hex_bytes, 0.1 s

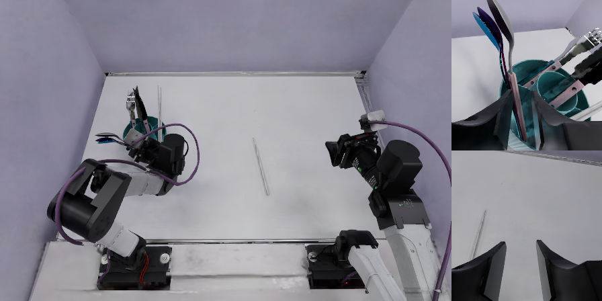R 304 613 378, -27 27 92, 96 1 28, 36. L -286 731 444, -84 6 54, 49 -36 80, 25. Camera 857, 0 87 50, 100 0 0

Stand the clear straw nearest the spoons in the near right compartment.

80080080080080080099C82E8117A28007E581FBA6
